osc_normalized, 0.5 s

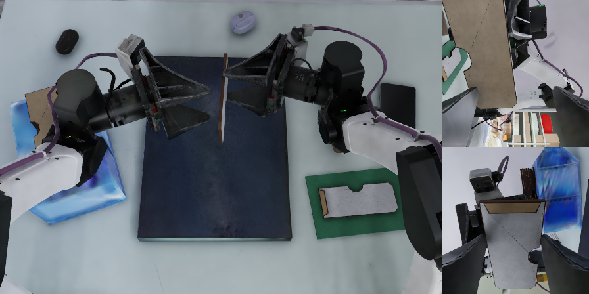R 410 -10 193, 32 94 -10, -13 -6 -99, 62. L 349 42 232, 37 -93 -2, 0 -2 100, 84. Camera -4 2 880, 39 1 -92, 2 -100 0

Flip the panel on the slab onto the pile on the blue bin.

[0.003, -0.005, -0.002, 0.001, 0.004, 0.001, -0.18, 0.004, -0.002, -0.001, 0.002, -0.004, 0.005, -0.98]
